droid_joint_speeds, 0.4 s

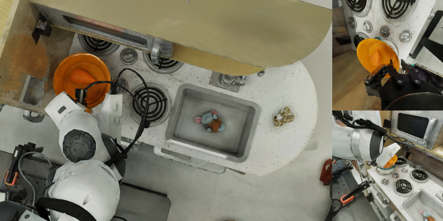R joints -23 47 9 -129 -67 193 -56, 508 38 104, 25 24 -94, -92 -24 -31, 35. Camera 482 -217 1335, 7 2 -100, 31 -95 0

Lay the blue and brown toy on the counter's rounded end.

[-0.62, -0.21, 0.52, -0.24, 0.00, -0.31, -0.16, 0.54]
